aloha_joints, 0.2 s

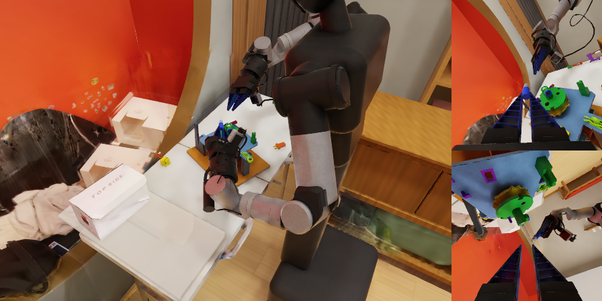R joints -49 -63 62 -102 -141 37 28, 324 0 244, -3 89 -45, -89 18 42, 24. L joints 19 28 -4 -104 136 55 -121, 296 115 240, 53 -84 13, -67 -51 -54, 15. Camera -172 843 942, 38 -62 -68, -85 -53 0
[0.325, 0.497, -0.074, -1.809, 2.376, 0.969, -2.116, 0.15, -0.860, -1.104, 1.083, -1.784, -2.461, 0.645, 0.486, 0.23]

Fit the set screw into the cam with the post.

[0.455, 0.480, -0.165, -1.886, 2.418, 0.823, -2.326, 0.00, -0.798, -1.156, 1.097, -1.862, -2.481, 0.565, 0.529, 0.23]
